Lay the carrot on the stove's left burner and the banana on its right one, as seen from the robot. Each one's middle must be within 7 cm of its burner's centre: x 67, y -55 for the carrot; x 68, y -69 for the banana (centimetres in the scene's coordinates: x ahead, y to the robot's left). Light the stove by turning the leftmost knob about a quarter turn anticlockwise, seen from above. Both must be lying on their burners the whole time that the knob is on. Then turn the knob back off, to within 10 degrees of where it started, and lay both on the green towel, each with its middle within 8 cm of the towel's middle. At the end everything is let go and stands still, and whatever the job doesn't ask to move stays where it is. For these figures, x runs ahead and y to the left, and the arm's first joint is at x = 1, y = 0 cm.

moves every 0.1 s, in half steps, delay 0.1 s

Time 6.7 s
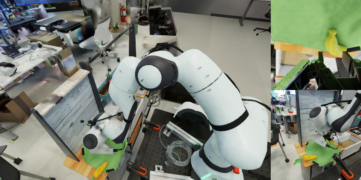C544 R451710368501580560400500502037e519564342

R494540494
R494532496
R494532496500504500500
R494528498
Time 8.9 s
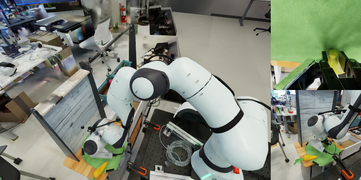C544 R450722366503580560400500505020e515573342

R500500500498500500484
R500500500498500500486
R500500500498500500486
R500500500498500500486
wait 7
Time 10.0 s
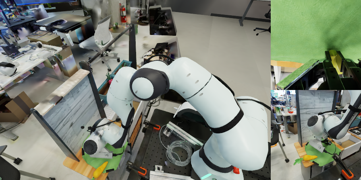C544 R450722366502580560400500505013e515573342

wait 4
R500494498
R500488498
R510460498
R518434500
R536412503496502498490
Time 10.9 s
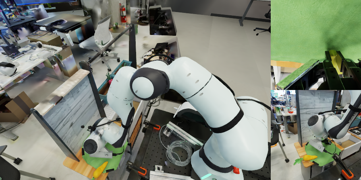C544 R450721367502580560400499505013e516572342

R554400507494504498490
R574406514488506498490
R589416522486508498490
R601434527482510496490
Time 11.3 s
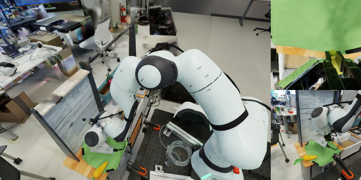C544 R454711369502582557400497507013e521562344

R605446529478512497490
R605454529478512499490
R603456529478512499490
R599460533480512499490
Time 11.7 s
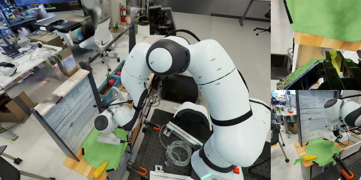C544 R466705376504587548401498513013e530553349

R595462538480510499490
R589464544482510500490
R587466550484508500490
R583470554488508498490
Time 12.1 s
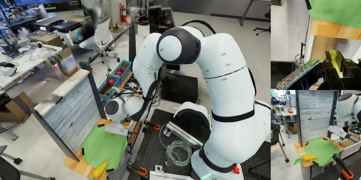C544 R478702383506592539402498520013e540547354

R578472558490506498490
R572476560490504498490
R566478562492504498490
R564482566494502498490
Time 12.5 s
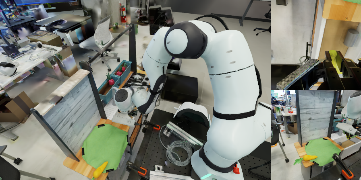C544 R489700394506594533403498523013e547545358

R560484568494502496490
R554486571
R548486577
R542488581
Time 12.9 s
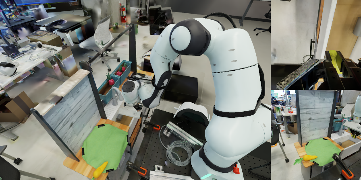C544 R497698405507595530403499525013e553544361

R540492583
R536496583
R532500585500496500490
R528506585
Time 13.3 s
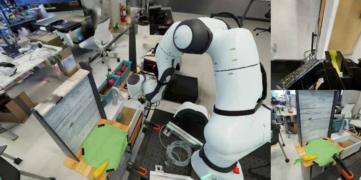C544 R504696418507595531403499525013e557544363

R526510587502494500490
R524512589502492498490
R520512590504492498490
R518512592504490498490
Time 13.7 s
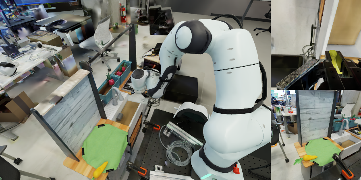C544 R509696431506594533403499522013e561547367

R514512594504490498490
R512512596506488498490
R510512596506488500490
R509512598508486500490
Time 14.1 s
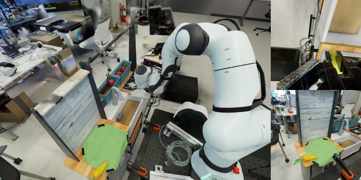C544 R513695445505593537402498517013e563551370

R509514598508484500490
R505514600510482498490
R503514602512482498490
R499514602514480498490
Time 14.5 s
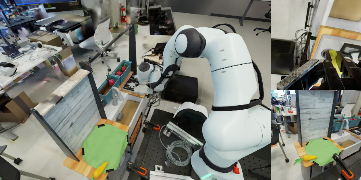C544 R515695459502591541401497511013e565556374

R497514604514480498490
R497514604516478498490
R497512606516478498490
R497512608516476498490
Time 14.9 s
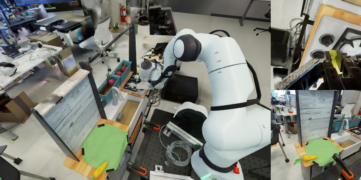C544 R516695473498588547400497502013e566563377

R497512608516476498490
R497514608516476498490
R495516608516478498490
R491522608514482500490
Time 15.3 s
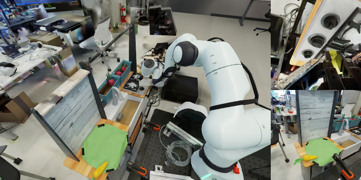C544 R517695487494584553400499491013e568572381

R487526608512484500490
R484526580508490502490
R484530574506492502490
R486530566504496500490
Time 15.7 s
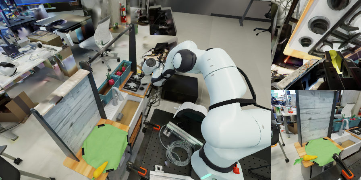C544 R517696500490581557401499483013e571584383

R488528566504496500490
R491526550
R493526544
R495528538
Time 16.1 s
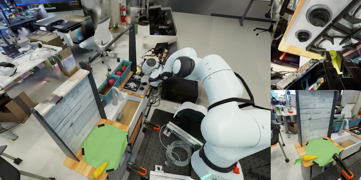C544 R516698508487580559402499480013e571595384

R495526534
R495524530
R497524526
R499522524
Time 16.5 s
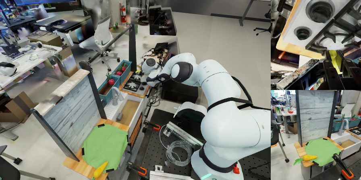C544 R515700512487579560402499480013e571602383

R499522522
R497522520
R496520514
R494518508
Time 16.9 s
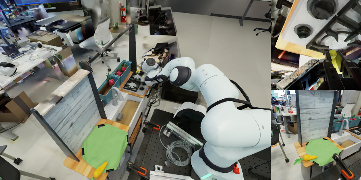C544 R516701515487579560402499480013e570609382

R494516502
R494512498
R494512496
R494510496496502496490
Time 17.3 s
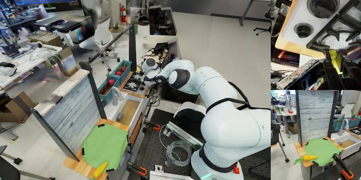C544 R516702516487579560402499480013e569613381

R494508496
R494506496
R498504498
hold
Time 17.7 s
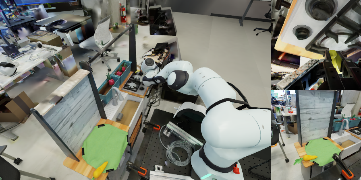C544 R515703516488580559402500481013e567614381

R504500502
hold
hold
hold
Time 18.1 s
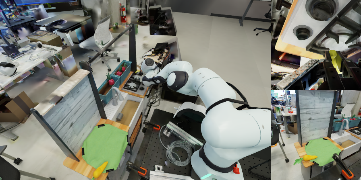C544 R515703516489580559402500481013e567614380

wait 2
R500508492
R500516486
R499524480
R499530476
R499532476
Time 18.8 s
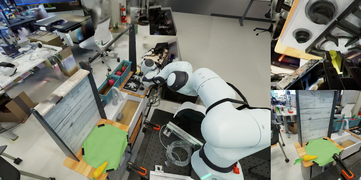C544 R515705515489581558402500481013e567615380

R499528478
R498520482
R498514486
R500512488
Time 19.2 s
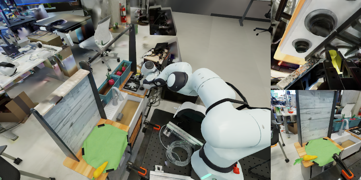C544 R515710512489581557402500480013e567615380

R500510490
R500512490
R500512490
R500510490
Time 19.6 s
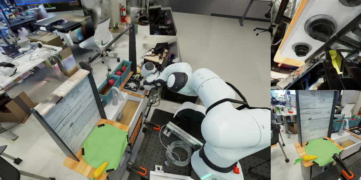C544 R515712511489581557402500481013e567615380

R500508492
R500506494
R500504494e492488502
R500504494e492488502
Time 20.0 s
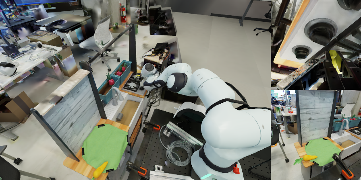C544 R515713510489581558402500480013e567616380

R500504494
R500500494
R500500494
R500500494
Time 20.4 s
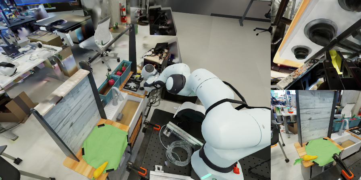C544 R515713510488580559402500480013e566616380

R500500494
R502500494
R502500496
R500500496
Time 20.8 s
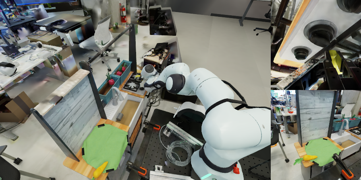C544 R515713510489580559402500481013e566615380

R500500498
hold
hold
hold
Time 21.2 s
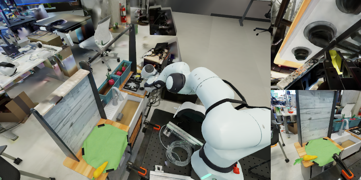C544 R515713509489580559402500481013e566614380

hold
R500500502500500500514
R500500502500500500513
R500500502500500500513
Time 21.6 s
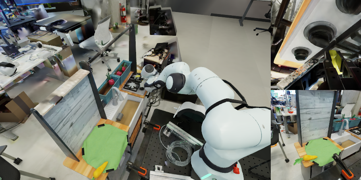C544 R515713509489580559402500481016e566614380

R500498502500500500505
hold
hold
hold
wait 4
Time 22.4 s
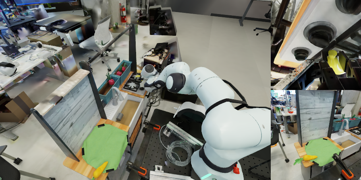C544 R515713509488580559402500481025e566614380

R502494502
R502490502
R502480502
R500470500
R502448494
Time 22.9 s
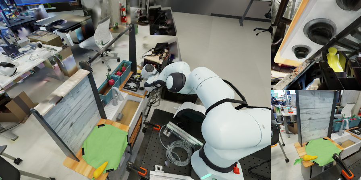C544 R515712510488580559402500481025e567612381

R504426486
R505418466496504498500
R511416446494508498500
R514438418488512498500
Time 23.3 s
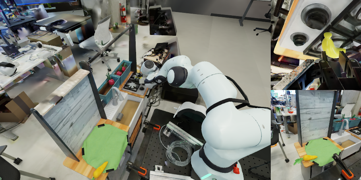C544 R513703510488579559402499482025e566603382

R515458394486516496500
R515478378484518496500e465350477
R515490372484518496500
R517492372484518498500
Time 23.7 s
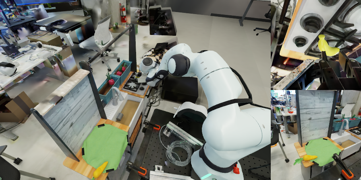C544 R513697500492583556401498488025e564585382

R517492374484520498500
R517490378484520498500
R515488380486520498500
R515488382486520498500
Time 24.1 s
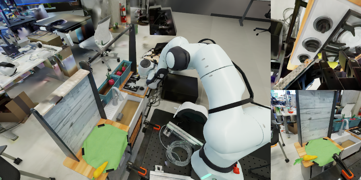C544 R512698484496587549400497497025e559572378

R515488384488520498500
R515488384488520496500
R513488386488520496500
R511486388490518494500
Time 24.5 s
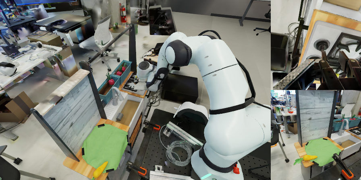C544 R512699468499590543400496506025e556563374

R509486390490518496500e469434453
R507486392492516496500
R503486394492518496500
R497486394492516498500
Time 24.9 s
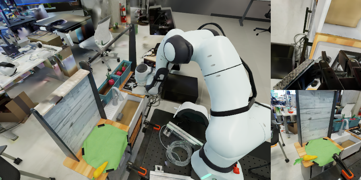C544 R511699453502593537401498513025e553556369

R495486396492516498500
R495486398494516498500
R493486400496514496500
R489484402496514496500
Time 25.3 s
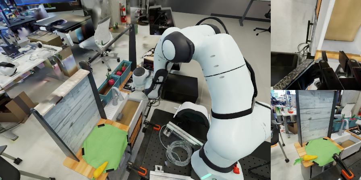C544 R508699438504595532402498518025e549551364

R486484404498512496500
R484484406500510498500
R484484408500510498500
R480484410502508498500
